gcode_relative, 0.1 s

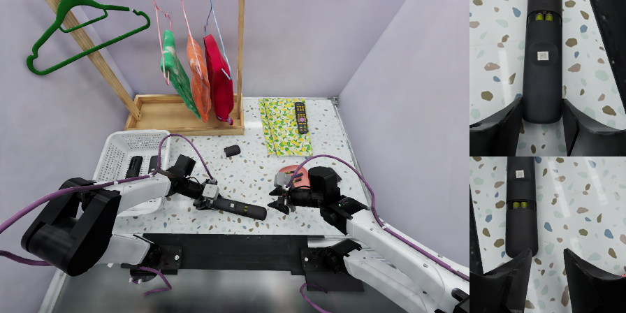R 190 -107 80, 19 84 -50, 97 -24 -4, 36. L 187 92 32, -20 -86 -47, -98 19 7, 46. Camera 29 26 703, 47 0 -88, 1 -100 0

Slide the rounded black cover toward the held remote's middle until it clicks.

T1 G91 G1 X-0.2 Y-0.1 Z-5.0 A1.0 B-0.4 C1.7 S36.5
T2 G91 G1 X-10.2 Y5.8 Z-1.9 A0.2 B0.2 C2.4 S0.3
